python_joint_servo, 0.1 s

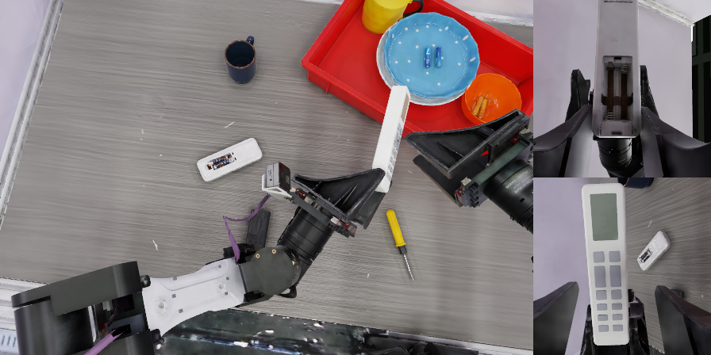R joints -3 64 58 -24 -37 52, 317 -191 282, 71 57 -41, -10 -50 -86, 62. L joints -67 113 52 77 -38 -108, 273 -134 261, 87 -46 21, 5 50 86, 35. Camera 145 1 756, 22 2 -98, 13 -99 0
right.servo_j([-0.045, 1.122, 1.007, -0.418, -0.640, 0.902])
right.gripper.move(0.062)
left.servo_j([-1.166, 1.977, 0.906, 1.346, -0.663, -1.880])
left.gripper.move(0.035)

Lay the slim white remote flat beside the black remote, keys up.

right.servo_j([-0.043, 1.123, 1.006, -0.415, -0.656, 0.903])
left.gripper.move(0.022)
